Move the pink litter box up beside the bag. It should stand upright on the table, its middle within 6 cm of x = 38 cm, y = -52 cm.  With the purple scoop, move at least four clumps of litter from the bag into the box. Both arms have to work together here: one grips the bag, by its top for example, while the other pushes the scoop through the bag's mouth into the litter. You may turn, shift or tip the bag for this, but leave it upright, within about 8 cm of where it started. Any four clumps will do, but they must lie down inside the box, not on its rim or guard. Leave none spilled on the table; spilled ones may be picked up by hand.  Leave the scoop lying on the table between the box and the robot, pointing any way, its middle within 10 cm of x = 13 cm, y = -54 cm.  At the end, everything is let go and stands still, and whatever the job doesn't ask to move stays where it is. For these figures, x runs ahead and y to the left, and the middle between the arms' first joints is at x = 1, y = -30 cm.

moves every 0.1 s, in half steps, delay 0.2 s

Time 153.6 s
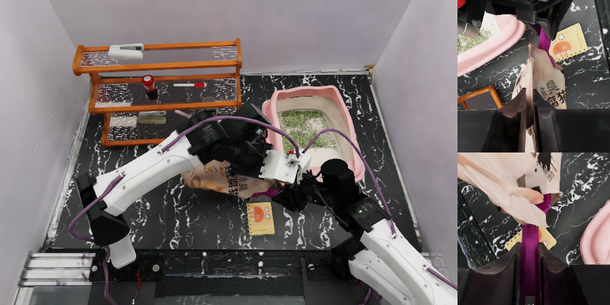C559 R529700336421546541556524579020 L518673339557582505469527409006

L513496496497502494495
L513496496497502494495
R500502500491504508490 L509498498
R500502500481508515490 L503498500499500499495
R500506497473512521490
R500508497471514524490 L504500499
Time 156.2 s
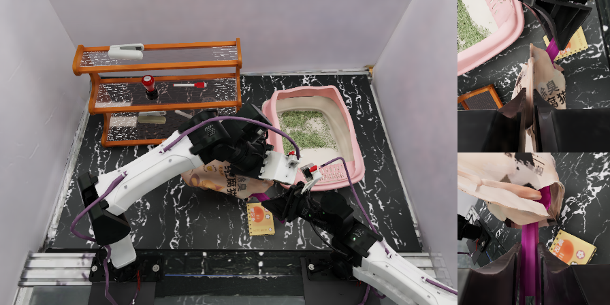C559 R524704334423523559558564551020 L518674339555583505467527409006

R507494510503508500490 L504494499
R505496509503506500490 L504494499
R505496509 L504494499
R505496509 L504494499
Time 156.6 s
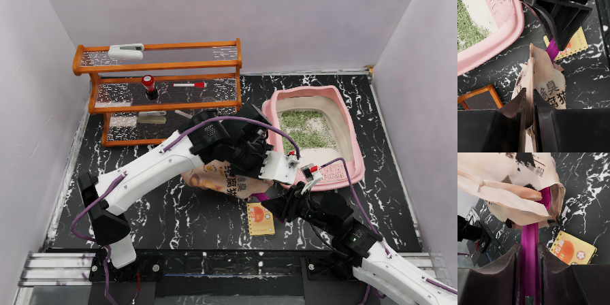C559 R524704334423522560558564551020 L518674339555583505467527409006

R504498507 L504494499
R504498507 L504494499
R504498507 L504494499
R504498507 L504494499
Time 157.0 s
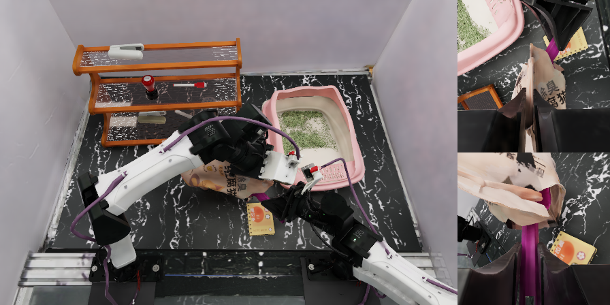C559 R524704334423522560558564551020 L518674339555583505468527409006

R504498507 L504494499
R505498506 L504494499
R504498504 L504494499
R504500504 L504494499
R503502503 L503494497
L501496499
L501496499
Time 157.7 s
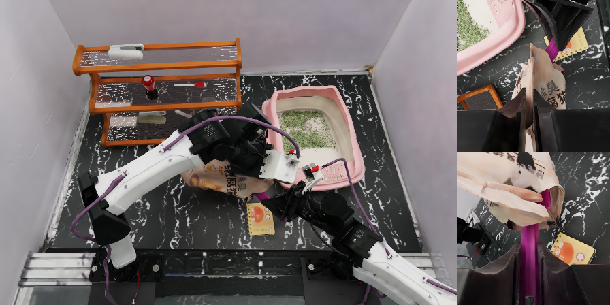C559 R524703334424521561558564551020 L518674339555583505468527409006

L501496499
L501496499
L503496497
L503496497
L501496499
R493494498507490499490 L490498504503502497495
R485486492516478499490 L480498510504502496495
R479482492521472497490 L470498514504502496495
R475482487524466497490 L463500512507504496495
R471482483526462498490 L460504512509506498495
R468480480526458498490 L455510513508506500495
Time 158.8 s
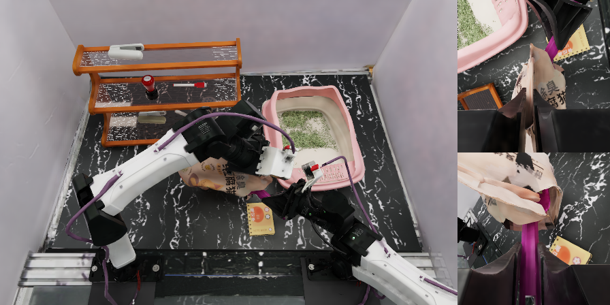C559 R524703336423520561558560554020 L516673341558581506472527408006

R470484482524460497490 L458510511508508500495
R470486482523464493490 L459512508507510499495
R470482479522470485490 L454510506506512497495
R471480477519476480490 L450508508504514496495
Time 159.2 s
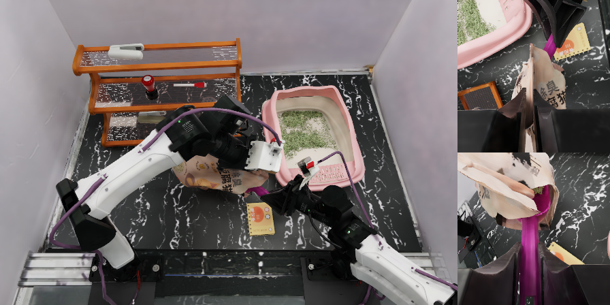C559 R523703338420518557557553563020 L512670342564577506475528407006

R470472473518478475490 L446508509503514494495
R470470473517482474490 L443508511502512490495
R475474466518478473490 L443506511502512490495
R479476462518474473490 L446506509501512489495
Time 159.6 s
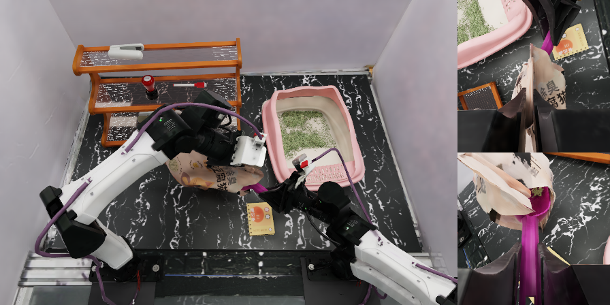C559 R521701339420520557559541569020 L506668343570571503476528407006

R491484460518468473490 L453508508502508490495
R495490459515462472490 L457508506502506490495
R495492459512462478490 L467512503503506494495
R495494464508464482490 L473514503504504499495
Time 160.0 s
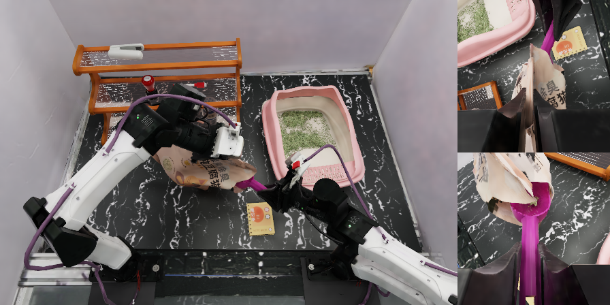C559 R521697339422524557562526574020 L499665345577564501479528406006

R493492469508466488490 L477516502506504500495
R491490473505468490490 L476518500506502500495
R493488474505470493490 L476518500506502500495
R493486477505472493490 L477518502506502500495
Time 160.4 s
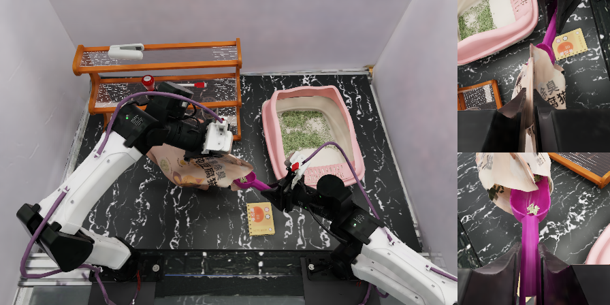C559 R522695338420526554559516579020 L496664346580560502482528406006

R491486478503474494490 L480518502
R490488477502476496490 L484518501506502503495
R487490477500480497490 L487520498505504506495
R486492475500480500490 L487520498507504507495
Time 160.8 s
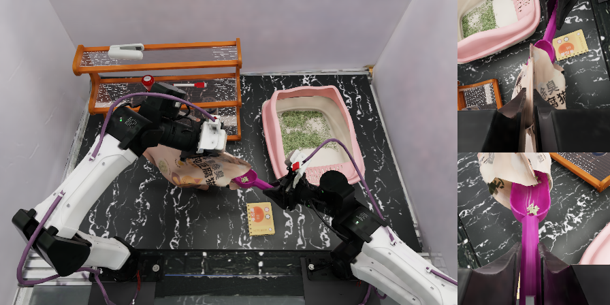C559 R523694339419528551556512582020 L494664346582557503484528405006

R486492475500482500490 L489522499507504507495
R486492475499482501490 L489522499507504507495
R486492475497482500490 L489520499507504507495
R486494475497482500490 L490520501504504507495
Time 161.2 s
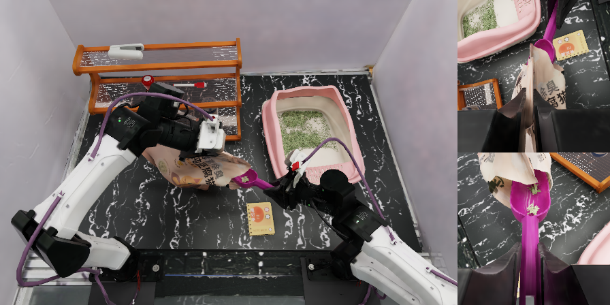C559 R523693339418528550555511583020 L493663346582557503485528405006

R485494478499484501490 L493520504504502507495
R487496480497486503490 L494520505502500509495
R488498484497488503490 L495520507502500509495
R489498485497490503490 L497518511501498507495
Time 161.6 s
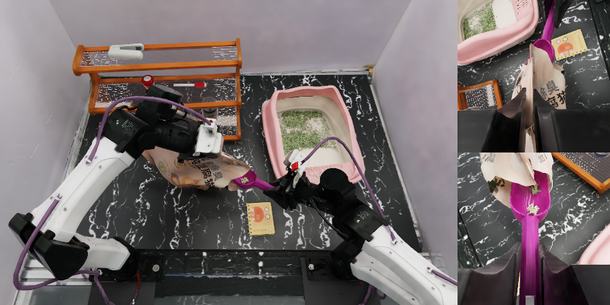C559 R523693338418529549553510584020 L493663345583556502482530406006

R491498487497492503490 L495518513500496508495
R495498491 L496518514500496508495
R497498494 L496518514500496508495
L495518515500496508495
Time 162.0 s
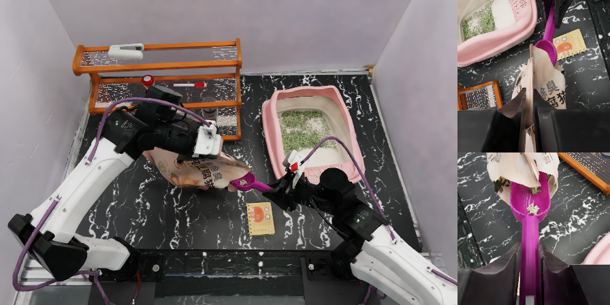C559 R522693337416529546550511586020 L493663344583556502481530407006

L495518515500494508495
L496518514500494508495
L496518514500496508495
R517498492499490493490 L485504516496492493495
R535498485499478484490 L472490517492490480495
R551488494499478482490 L457490521490484474495
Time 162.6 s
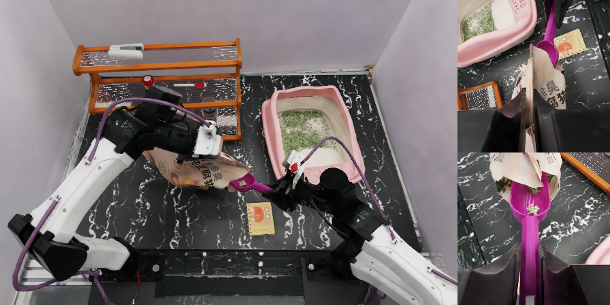C559 R522693336415529544549511587020 L493664344583556501481530407006

R558484499500480479490 L451492523489482473495
R547484490497490479490 L454496520490484474495
R539488483494502478490 L455498519490488477495
R527490476492516483490 L460502515490492480495
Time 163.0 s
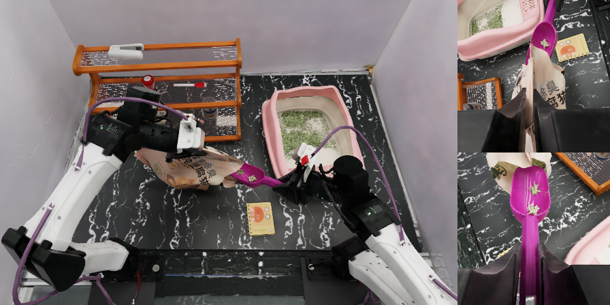C559 R530687339415533542547507588020 L485662347588546506491529405006

R522488474491526484490 L461504514491496481495
R522488477489536485490 L466506510492498483495
R527484489488544490490 L467508506494500484495
R527482497486548491490 L467510506495498486495
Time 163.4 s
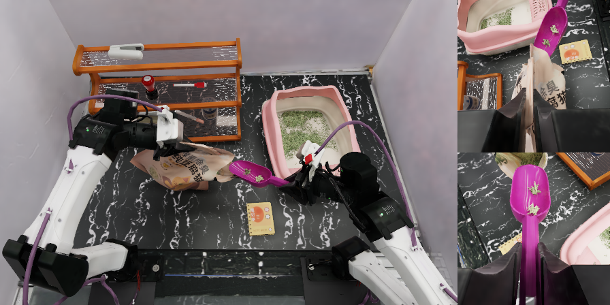C559 R532681335419538545550503587020 L478662350592537510500525403006

R528486501485548492490 L467512508495496488495
R550496522491546490490 L478510506496498493495
R574508546495548488490 L491510502
R598520563496552487490 L499508501
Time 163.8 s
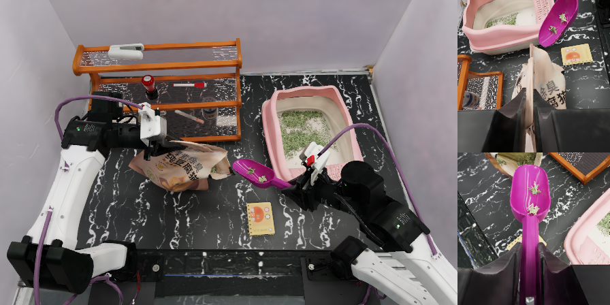C559 R533675331425540553560505580020 L472662352595529512505523403006

R602522556499548487490 L500508500
R575516535501530489490 L501508501
R568512525502524490490 L501508501
R570512523502524490490 L501508501
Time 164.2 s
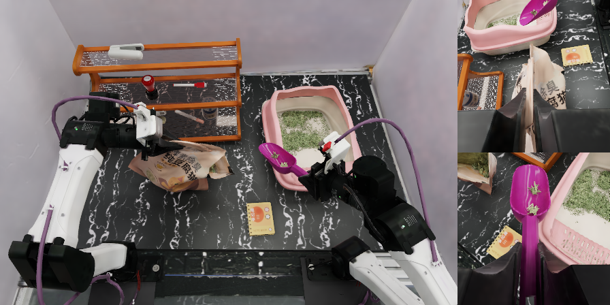C559 R547675340445543572580504559020 L471662352595528512505523403006

R559512517502518490490 L501508501
R561512526502520490490 L501508501
R556514532501516489490 L501508501
R557522551496516490490 L501508501
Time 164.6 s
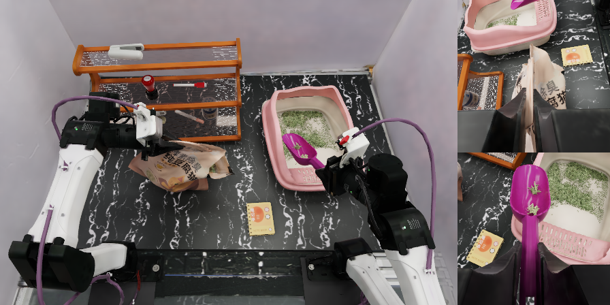C559 R558675344459543580589501545020 L471662352595528512505523403006

R558530566495516488490 L501508501
R540538577492506491490 L501508501
R530540575495500491490 L501508501
R524538568496496493490 L501508501
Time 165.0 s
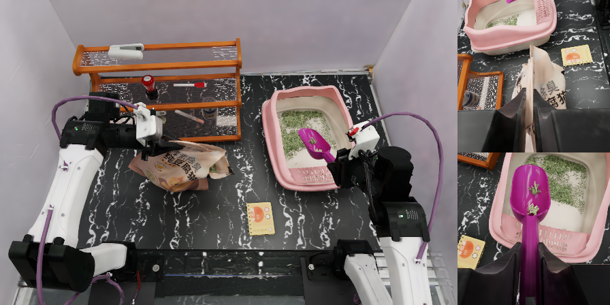C559 R567678351470547583594499535020 L471662352595528512505523403006

R515528546500496494490 L501508501
R513528535502496496490 L501508501
R511528527500496497490 L501508501
R513532526 L501508501
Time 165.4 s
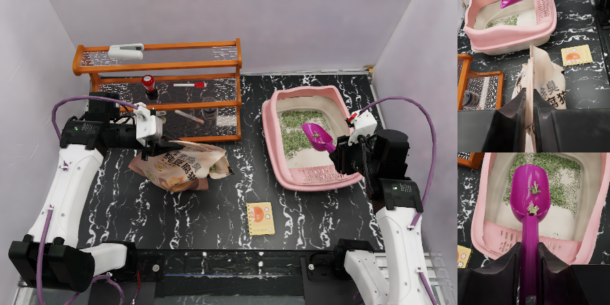C559 R570682360472551581594499534020 L471662352595528512505523403006

R512536525496496496490 L501508501
R509538522494496497490 L501508501
R509538516494498497490 L501508501
R511534515 L501508501
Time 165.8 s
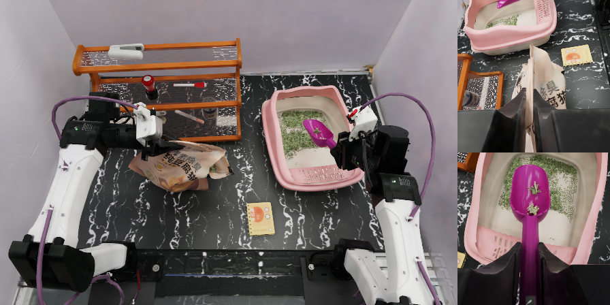C559 R572683364472551581594498534020 L471662352595528512505523403006

R509532513 L501508501
R509530513497498497490 L501508501
R508530509 L501508501
R506528503 L501508501
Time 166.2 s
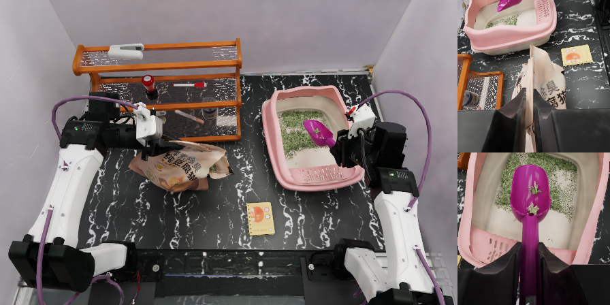C559 R573686367472553580594498534020 L471662352595528512505523403006

R503524500 L501508501
R501520499 L501508501
R501522499 L501508501
R501522499 L501508501
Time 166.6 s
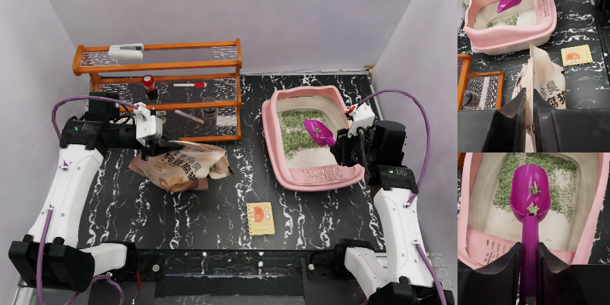C559 R573687368472553580594498534020 L471662352595528512505523403006

R501520499 L501508501
R501514499 L501508501
R503506500 L501508501
L501508501
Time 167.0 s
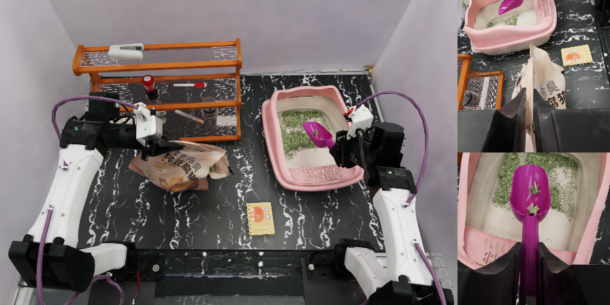C559 R573689367472554579594498535020 L471662352595528512505523403006

L501508501
L501508501
L501508501
R500512503487500495490 L501508501
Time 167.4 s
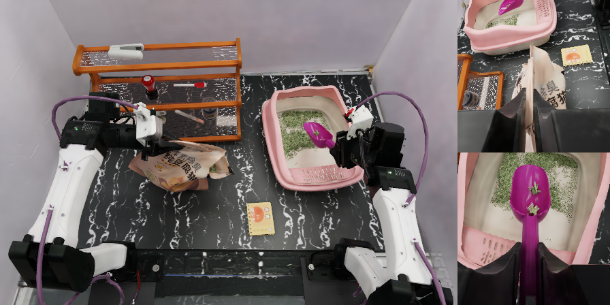C559 R574689367472554579594498535020 L471662352595528511505523403006

R501522504475500490490 L501508501
R501526510465500486490 L501508501
R502516514464500481490 L501508501
R502510511464500481490 L501508501
R505504506466502480490 L501508501
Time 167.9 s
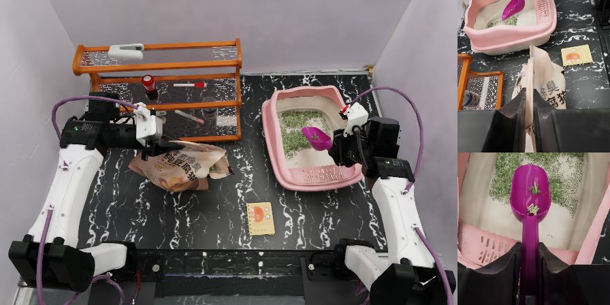C559 R574694369472564572593500536020 L471662352595528511505523403006

R504500504466502480490 L501508501
R500502500463502480490 L501508501
R499500496461502478490 L501508501
R499496493461504478490 L501508501
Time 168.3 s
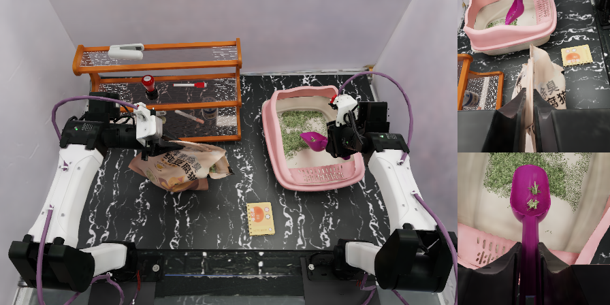C559 R573696373476576560593499538020 L471662352595528511505523403006

R499492490461504478490 L501508501
R499490487459504478490 L501508501
R498486486457506480490 L501508501
R497484481456506478490 L501508501
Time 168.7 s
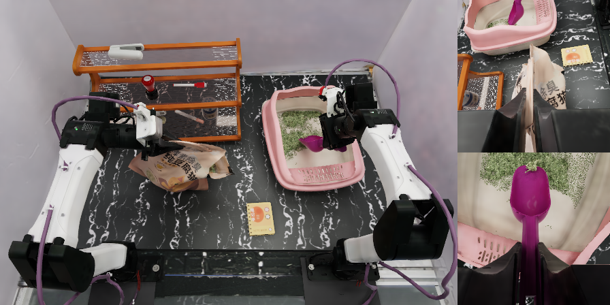C559 R571696376481586547592498540020 L471662352595528511505523403006

R498482477456508478490 L501508501
R497480473454506477490 L501508501
R500478473456506478490 L501508501
R500478473456506478490 L501508501
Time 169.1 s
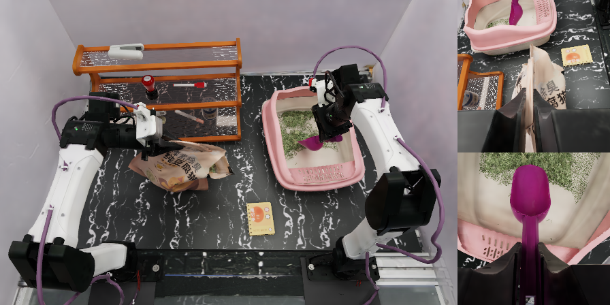C559 R569694379487594532591498541020 L471662352595528511505523403006

R500480473460506480490 L501508501
R498480474463506480490 L501508501
R501478469472506485490 L501508501
R504474466482506489490 L501508501
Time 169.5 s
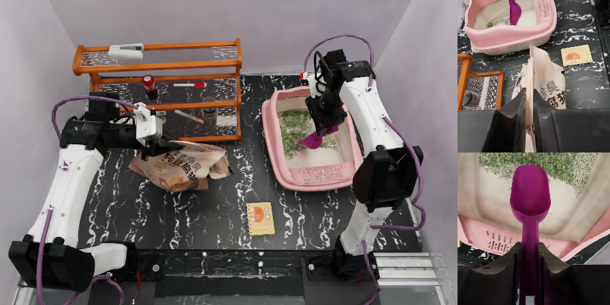C559 R567692382493598518591499542020 L471662352595528511505523403006

R512456451495504494490 L501508501
R517438447507504499490 L501508501
R519402450522504507490 L501508501
R521372449535504512490 L501508501
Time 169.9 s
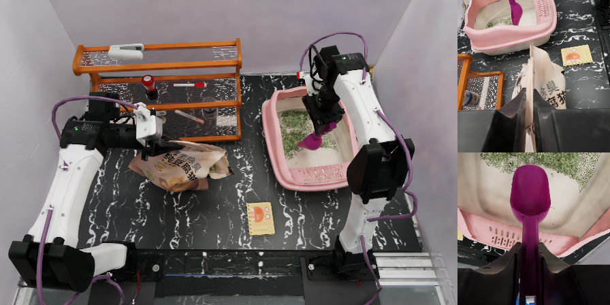C559 R566691382495599512591499542020 L471662352595528511505523403006

R515366454543502518490 L501508501
R505380455544498519490 L501508501
R481408455544492522490 L501508501
R467436455543488523490 L501508501
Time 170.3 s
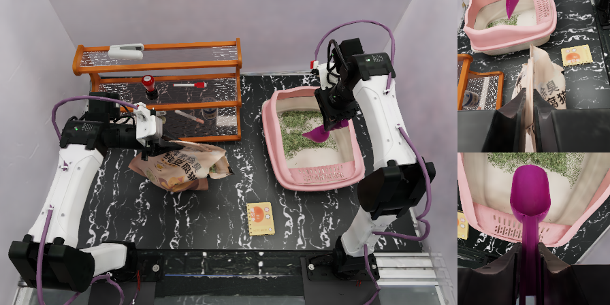C559 R568676377490595530592498539020 L471662352595528511505523403006

R453468451541484525490 L501508501
R443484455543480526490 L501508501
R436494456543478526490 L501508501
R430494458544478530490 L501508501
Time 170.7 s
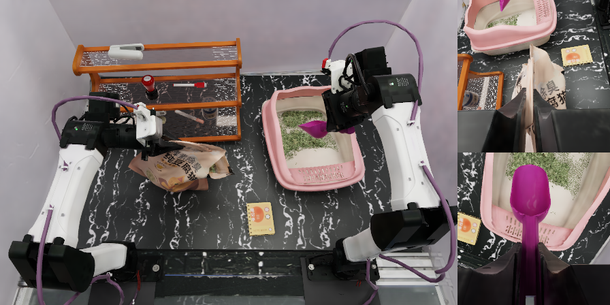C559 R565668370478585548590499543020 L471662352595528511505523403006

R430494461544478530490 L501508501
R432496461544480533490 L501508501
R435496462544480533490 L501508501
R437496460544480533490 L501508501
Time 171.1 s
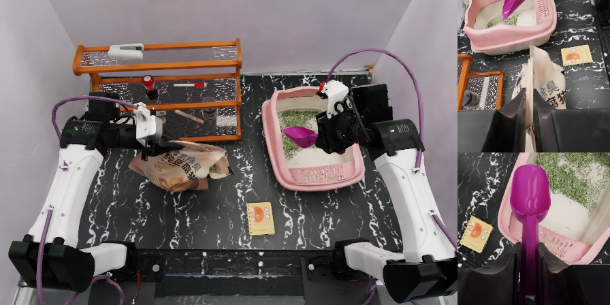C559 R557672361462572558584501553020 L471662352595528511505523403006

R440494460541478533490 L501508501
R441496462541478533490 L501508501
R457488477529486525490 L501508501
R461490478526486522490 L501508501
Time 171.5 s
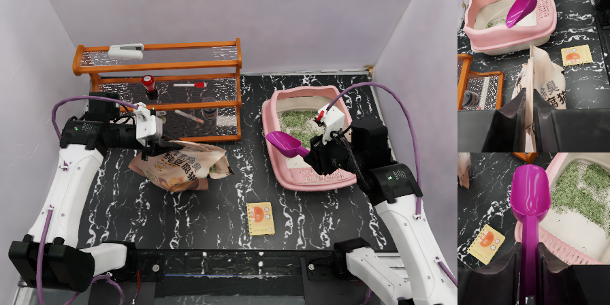C559 R549676353447554565578501563020 L471662352595528511505523403006

R466488480523488522490 L501508501
R469502477522488521490 L501508501
R477502480513492518490 L501508501
R478490485513492515490 L501508501
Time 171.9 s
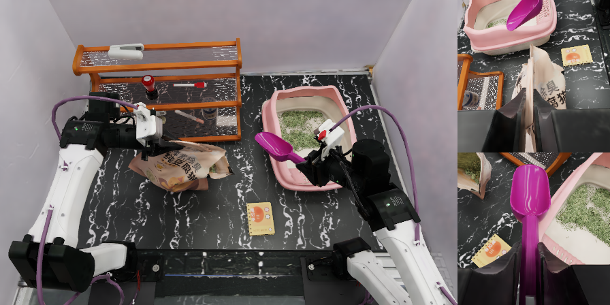C559 R544678349437539567573499569020 L471662352595528511505523403006

R481486488513492515490 L501508501
R481498485509492513490 L501508501
R484500485508494512490 L501508501
R484496485508494512490 L501508501
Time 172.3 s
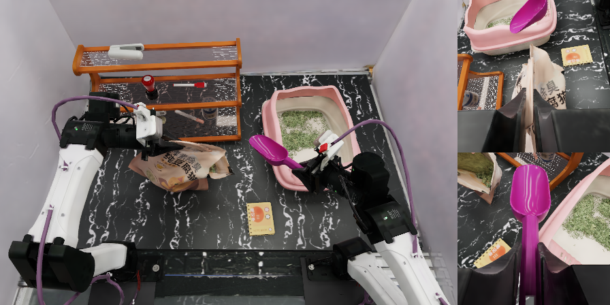C559 R541679346432531567570498572020 L471662352595528511505523403006

R484496485508494512490 L501508501
R487498485508494512490 L501508501
R489496488507496510490 L501508501
R492492494504498507490 L501508501
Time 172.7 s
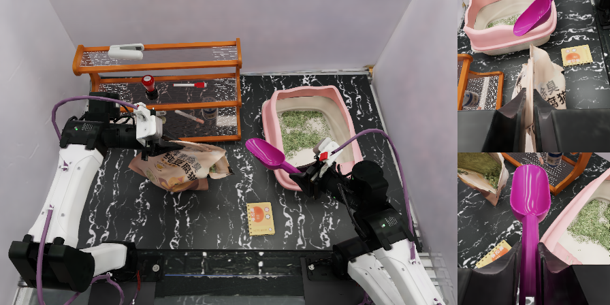C559 R540680344429526565567498574020 L471662352595528511505523403006

R494488497503500506490 L501508501
R494488497 L501508501
R496490498 L501508501
R496492498 L501508501
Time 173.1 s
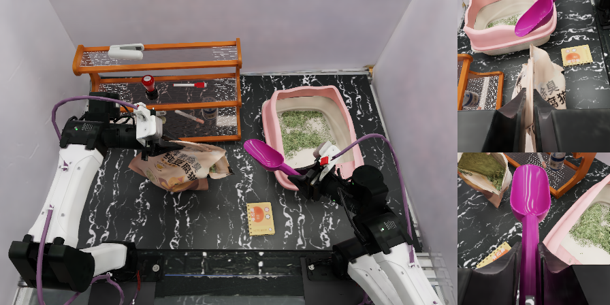C559 R539681343427523565566497575020 L471662352595528511505523403006

R500492500 L501508501
R501494501 L501508501
R501496501 L501508501
L501508501
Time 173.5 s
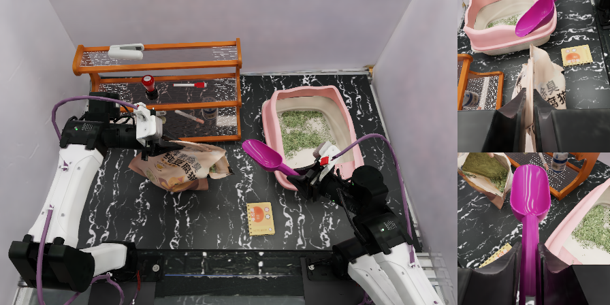C559 R538680343426522564565499576020 L471662352595528511505523403006

L501508501
L501508501
L501508501
L501508501
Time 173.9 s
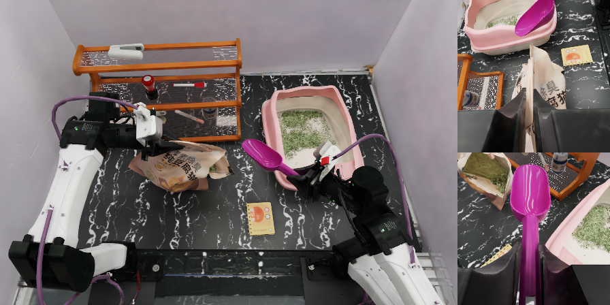C559 R538680343426521564566499575020 L471662352595528511505523403006

L501508501
R511490503492498485490 L504508502497498506495
R521482505486496472490 L507510502497494508495
R527472503479490459490 L516512494498492513495
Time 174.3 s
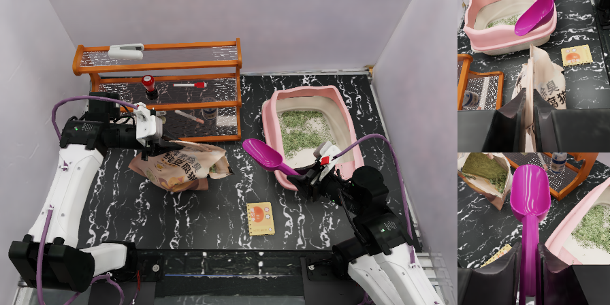C559 R538680343427522565566499575020 L471662352595528511505523403006

R527478494473484452490 L525512488499488517495
R521494478467474452490 L531516480500488521495
R514502465461470451490 L534520480496486522495
R508506458460466456490 L532522479493486522495
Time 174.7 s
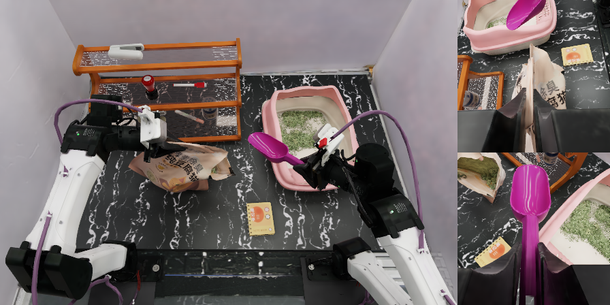C559 R541672346431537563565493576020 L474662350594531513505525403006

R502504452460464458490 L531526480492484521495
R501510453467470470490 L518526487488484516495
R495506453469470474490 L510526491487486512495
R496504457471472477490 L506526495484488509495
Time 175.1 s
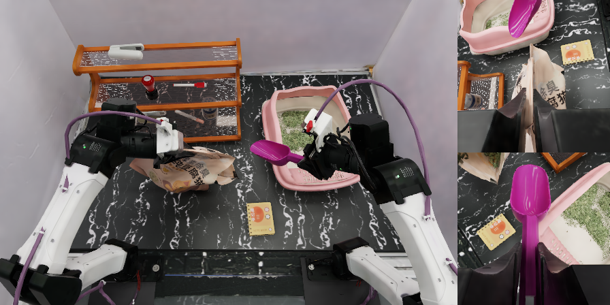C559 R542669346435559548555493583020 L479662346592537515503531405006

R492490461474472480490 L505524493484490509495
R496494469482478486490 L503526492484490509495
R497502467481480488490 L500526494483490508495
R496502466481482488490 L499526496483490508495
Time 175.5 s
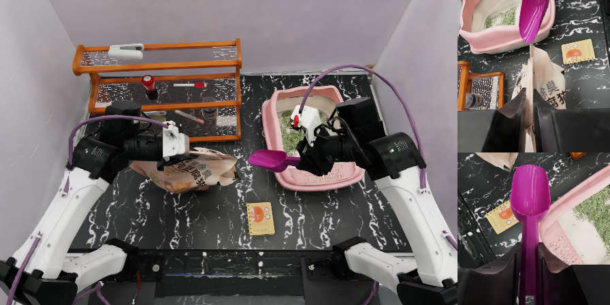C559 R540668344437570534545497589020 L481662345591539517503532405006

R490494471482480486490 L497526494481492506495
R487494474482480486490 L497526494483492508495
R493498474484482488490 L497524494484492506495
R501502475485488489490 L496524493484492506495
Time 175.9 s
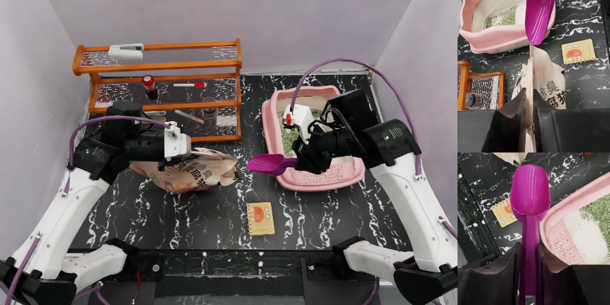C559 R538667343438575526538500592020 L481662345590540517504533406006

R507504475488492492490 L496522493483492505495
R508504476490494495490 L496524493483494505495
R507502478492494497490 L496524493483494505495
R505502482493494498490 L496524493484494506495
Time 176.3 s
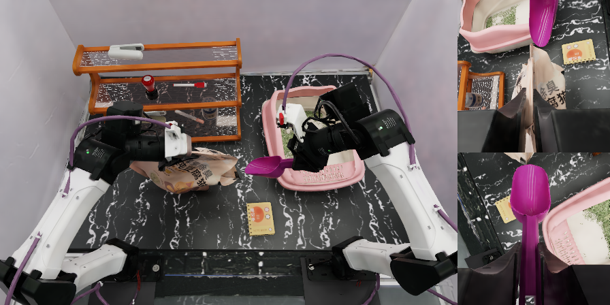C559 R537666342440577520534502594020 L482662345590540518504532405006

R504500483493494498490 L495524491484494506495
R502502487494496500490 L495524491484494506495
R499500493 L495522491484494506495
R497500494 L495522491486494505495
